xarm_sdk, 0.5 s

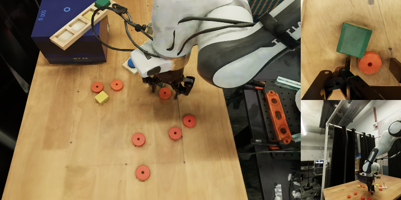R 516 31 12, 0 0 -100, -96 27 0, 62. Camera 545 335 554, 2 -45 -89, -100 -6 0
arm.set_servo_cartesian([515.8, 31.4, 11.8, 179.9, 0.1, -105.8])
arm.set_gripper_position(640)

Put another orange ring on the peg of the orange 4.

arm.set_servo_cartesian([515.9, 31.0, 11.9, 180.0, 0.1, -105.9])
arm.set_gripper_position(226)
